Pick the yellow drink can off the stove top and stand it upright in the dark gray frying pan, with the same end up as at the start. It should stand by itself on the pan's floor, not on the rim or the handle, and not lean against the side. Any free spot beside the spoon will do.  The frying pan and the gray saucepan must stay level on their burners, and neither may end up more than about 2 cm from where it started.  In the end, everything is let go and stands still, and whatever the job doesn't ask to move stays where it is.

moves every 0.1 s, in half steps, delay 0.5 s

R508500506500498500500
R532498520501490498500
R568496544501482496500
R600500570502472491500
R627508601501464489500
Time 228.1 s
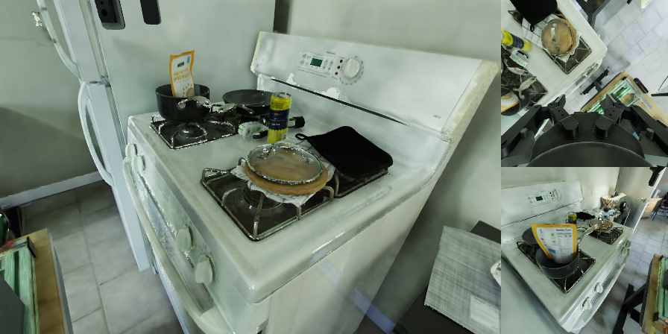C532 R464506334503600502490503401085

R642524627501456487500
R647542653501452487500
R642562675503450487500
R630582691503450487500
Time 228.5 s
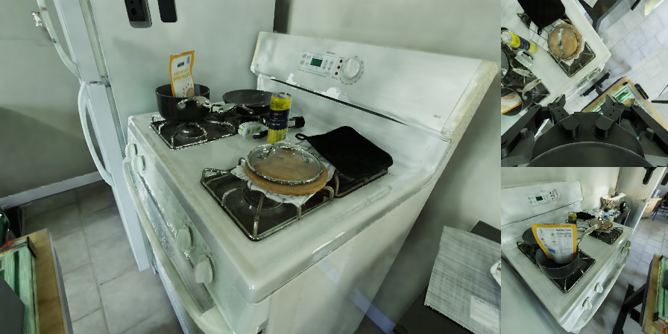C532 R472506339505600503497503400085

R611598698503452487500
R586610694503454487500
R563612680503458489500
R539604653502464491500
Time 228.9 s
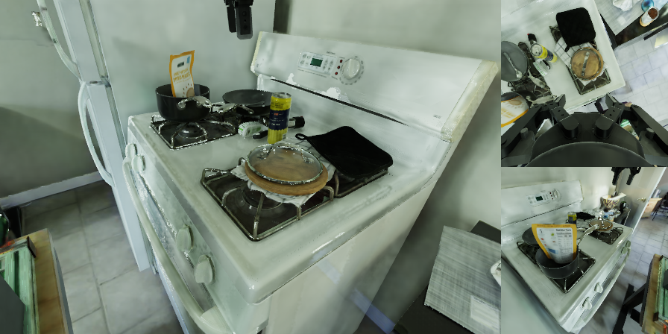C532 R498510363512599506524503403085

R524586618500474494500
R510556574501484496500
R503528532499494498500
R498510507
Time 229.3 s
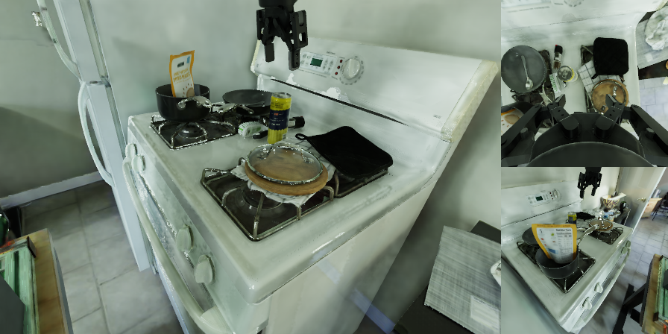C532 R517527398518598513552502415085

R498504501
R498504501
R498504501
R498506499
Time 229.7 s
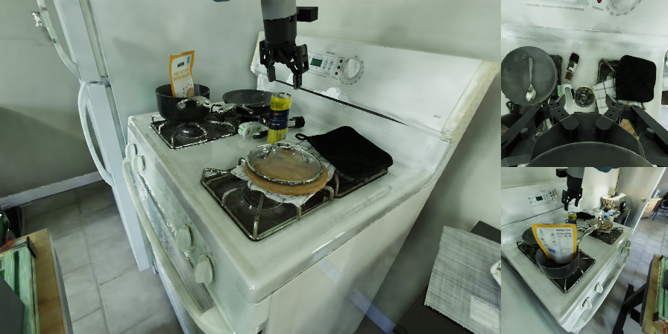C532 R522541418520597517565500424085

R498506499
R498504499
hold
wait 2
R499514498
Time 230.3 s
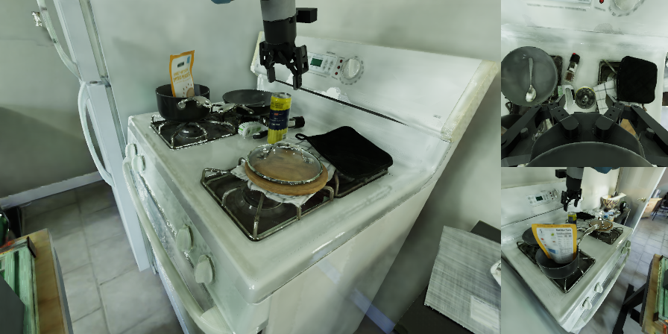C532 R522541419520597517565500424085

R499524498
R498530499
R500524500
R500522500
R500520500
R499518498
R499516498
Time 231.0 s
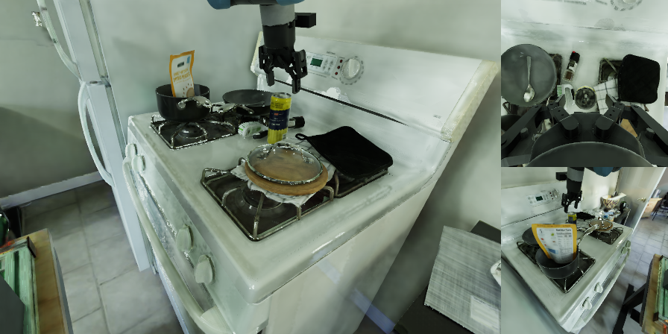C532 R522544418519597516565500424085

R499514498
R500514500
R502514499
R502512499
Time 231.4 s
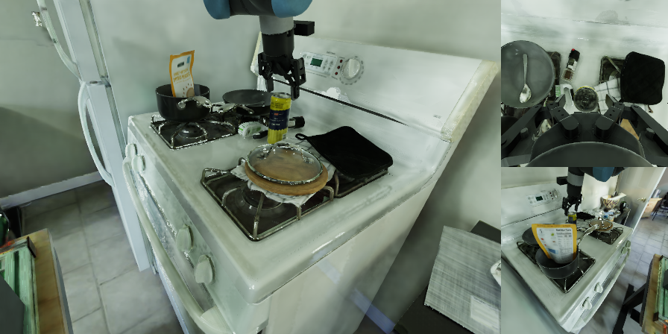C532 R521548418519597516565500424085

R499512498
R499510498
R501510498
R502508499
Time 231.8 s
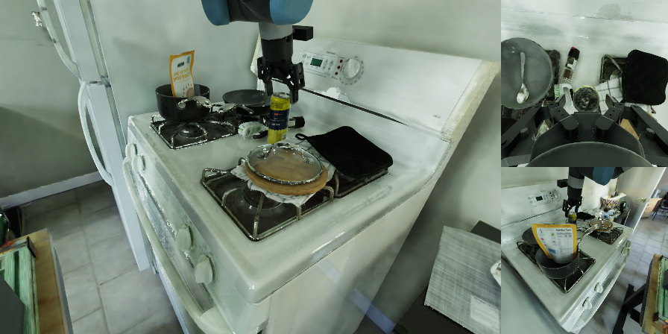C532 R521551418519597516565500424085

R502506499
R502506499
R502506499
R500506500
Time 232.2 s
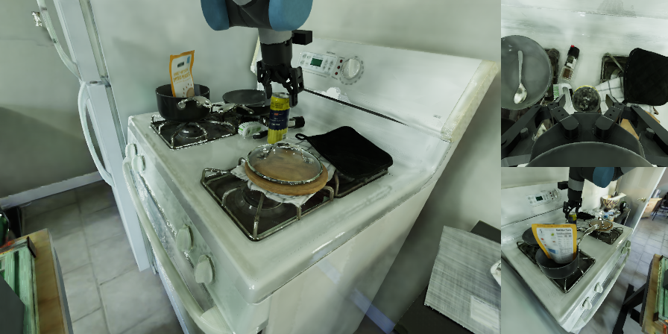C532 R521553418519597516565500424085

R499506498
R501506498
R502506499
R502506499
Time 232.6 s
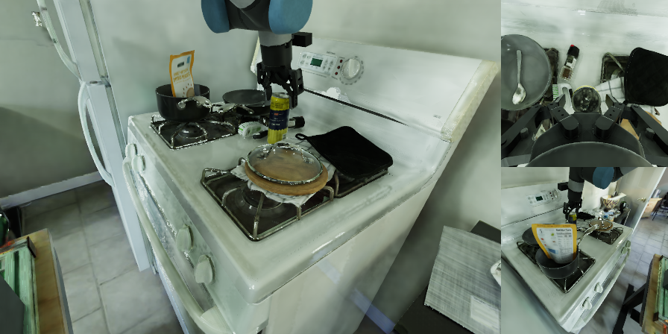C532 R521554418519597516565500424085

R502506499
R502506499
R502506499
R502504499
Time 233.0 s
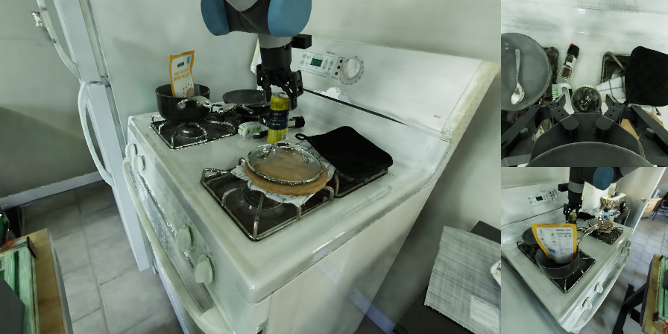C532 R521555418519597516565500424085

hold
hold
hold
hold
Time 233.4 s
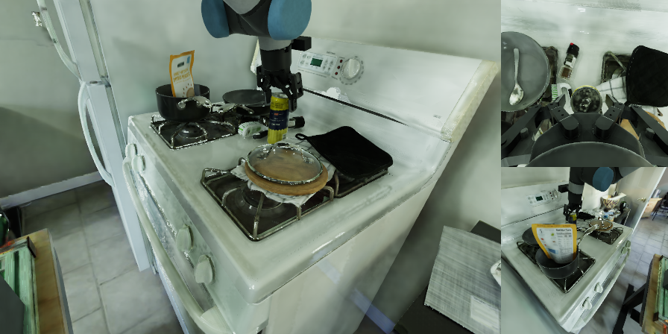C532 R521556418519597516565500424085

R500500500500500500460
R500500500500500500460
R500500500500500500460
R500500500500500500460
R499500498500500500460
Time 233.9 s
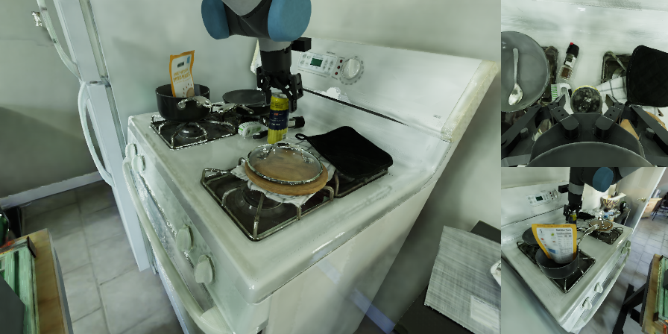C532 R521556418519597516565500424085

R499498498500500500460
R500486500500500500460
R500476500
R500464500
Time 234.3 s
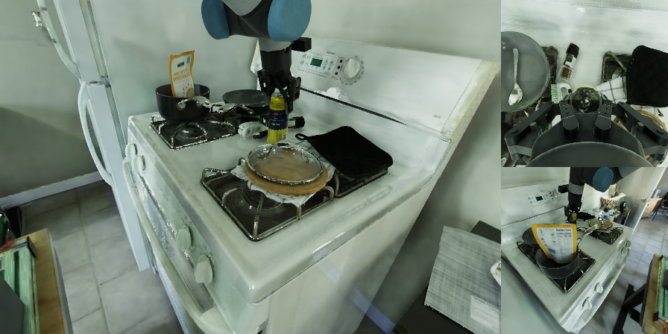C532 R521556418520597516565500424054

R502468499
R502464501
R502460501
R503452503
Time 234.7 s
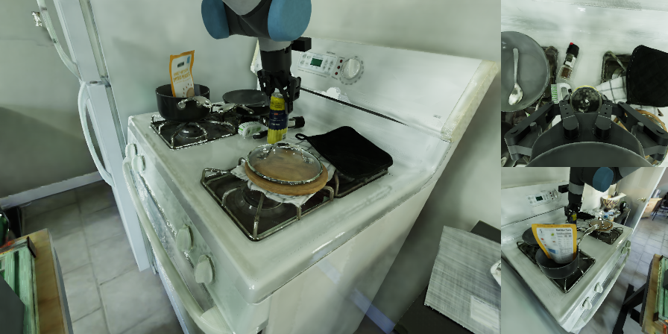C532 R521556418519597516565500424054

R503460503
R503460503
R503458503
R503450503
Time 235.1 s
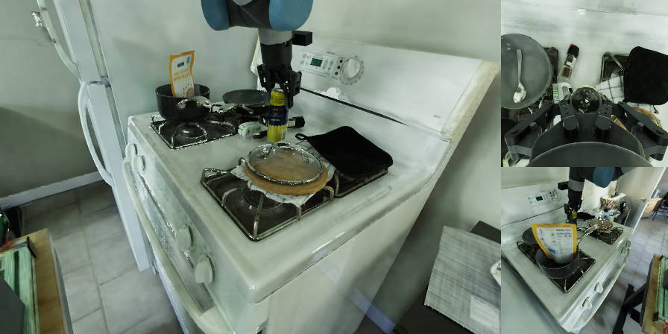C532 R521552418519597516565500424054

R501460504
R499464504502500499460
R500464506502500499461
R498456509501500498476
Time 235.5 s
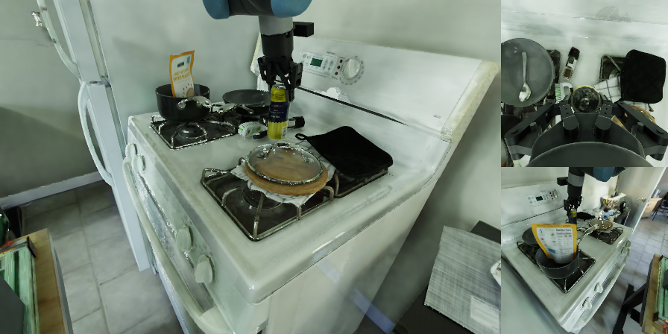C532 R521547418519597516565500424054

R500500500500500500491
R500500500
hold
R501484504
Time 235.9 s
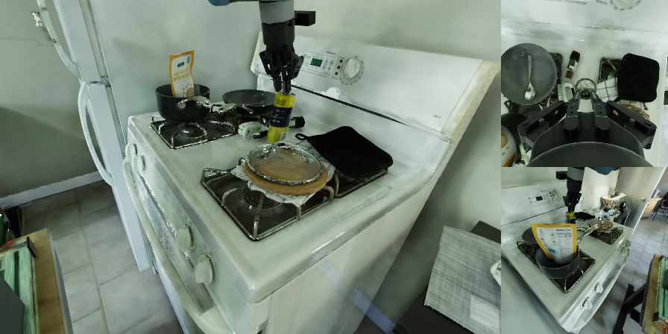C532 R521542418519597516565500424017

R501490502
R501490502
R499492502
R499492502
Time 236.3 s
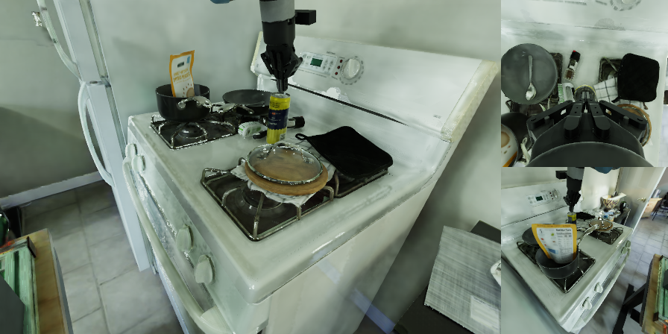C532 R521542418518597516565500424001

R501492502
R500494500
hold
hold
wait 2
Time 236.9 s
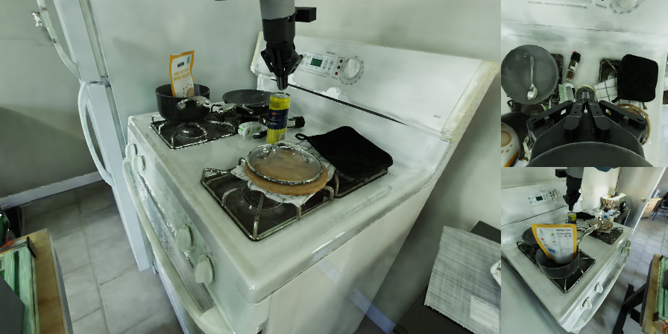C532 R521541418518597516565500424001

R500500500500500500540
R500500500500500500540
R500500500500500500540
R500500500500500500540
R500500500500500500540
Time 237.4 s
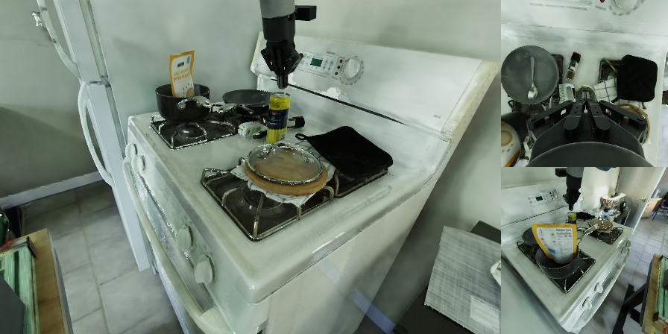C532 R521540418519597516565500424001

R500500500500500500540
R500500500500500500532
R500500500500500500520
R500500500500500500508
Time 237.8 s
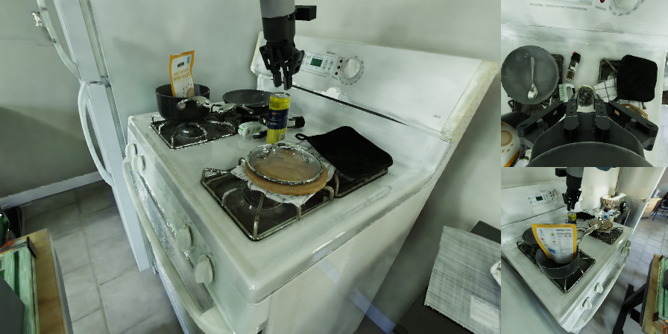C532 R521540418519597516565500424035

hold
hold
hold
hold
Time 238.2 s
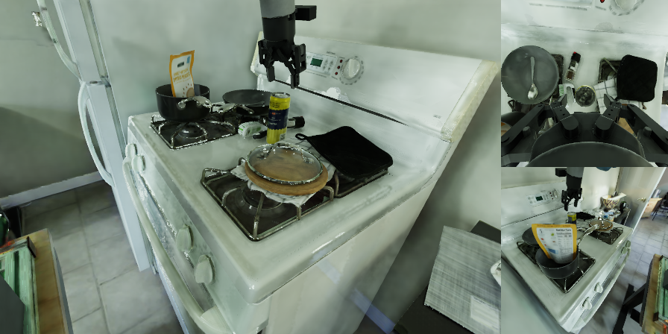C532 R521540418519597516565500424081

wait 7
R500512500
R500524500
R500534500
R498536501
R498536501
R498534501
R498530501
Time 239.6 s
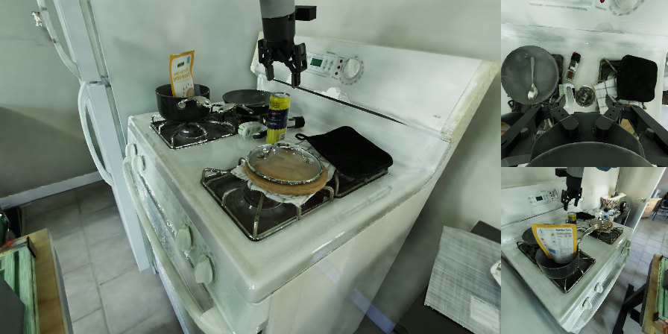C532 R521541418519597517565500424085

R498528499
R498528499
R498528499
R498526501
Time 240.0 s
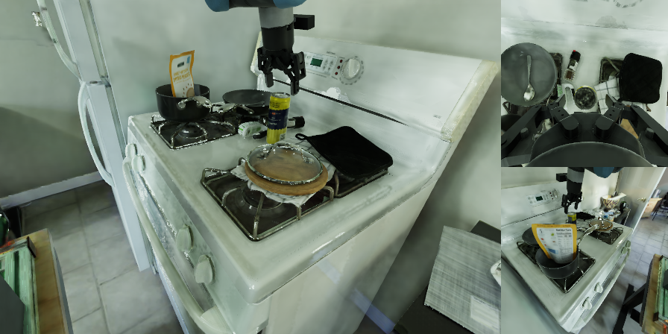C532 R521545419519597517565500424085

R498524499500500500500
R498524499
R498522499
R500520500
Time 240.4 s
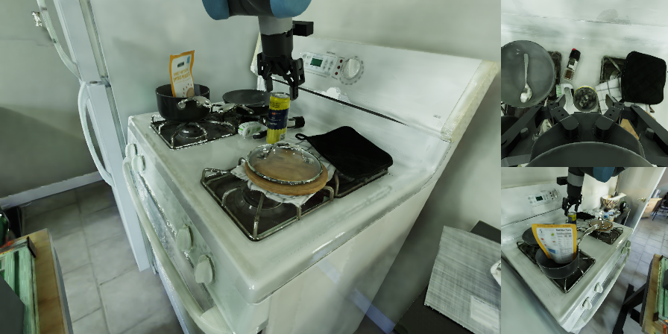C532 R521548419519597517565500424085

R500520500
R498520499
R498518499
R498518499
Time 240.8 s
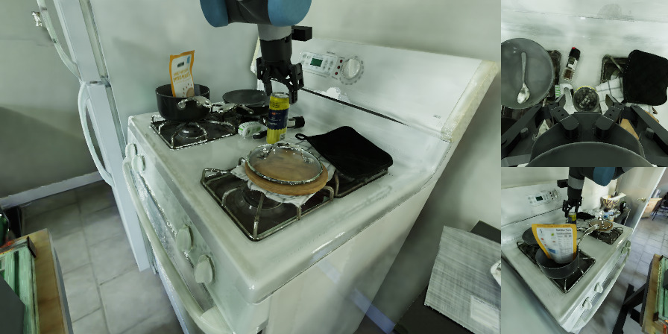C532 R521551419520596517565500424085

R498516499
R498516499
R498516499
R500516500
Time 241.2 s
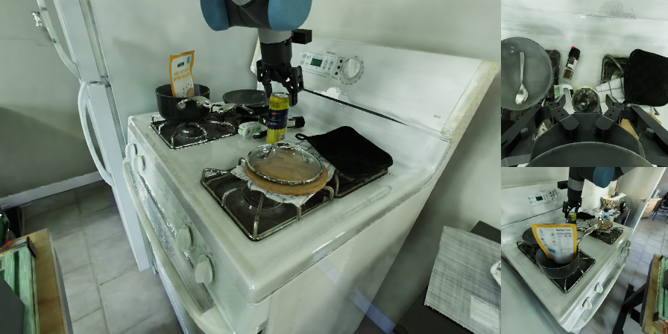C532 R521552419520596517565500424085

R498516499
R498516499
R498516499
R500516500
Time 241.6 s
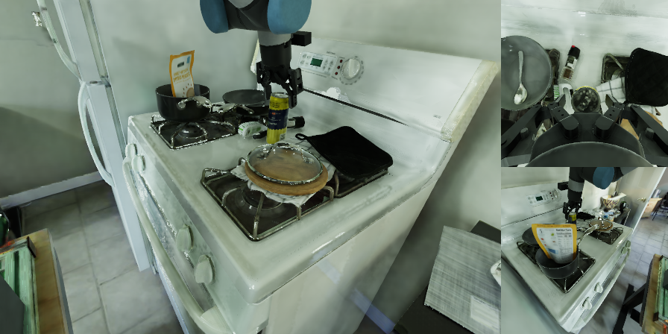C532 R521553419520596517565500424085

R500516500
R498516501
R498512499
R498510499
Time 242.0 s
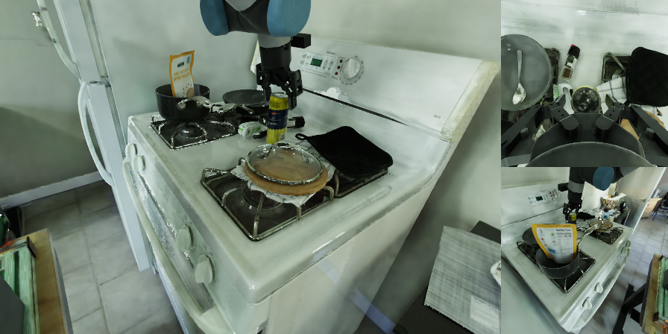C532 R521554419520596517565500424085

R499510498
R500508500
R500506500
hold
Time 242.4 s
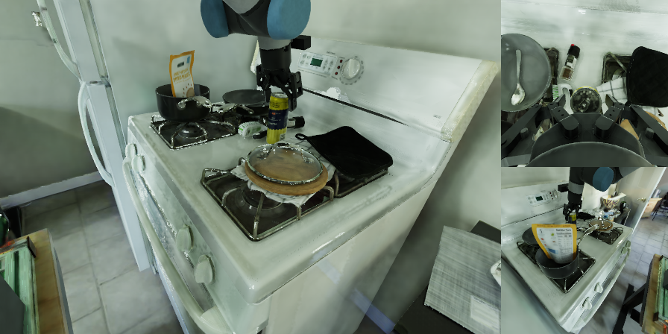C532 R521555419520596517565500424085

hold
hold
R500502500499500498460
R500500500499500498460
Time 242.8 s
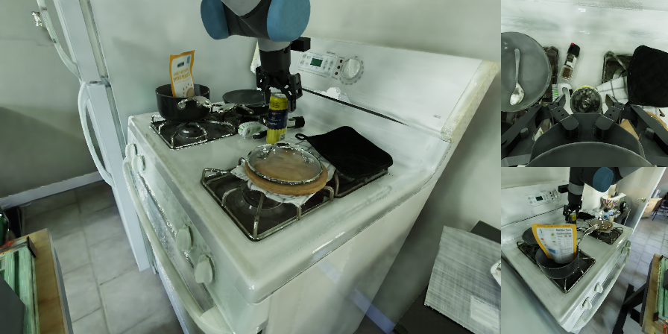C532 R521556419519597517565500424085

R500500500500500500460
R500500500500500500460
R500500500500500500460
R500500500500500500460
R500500500500500500460
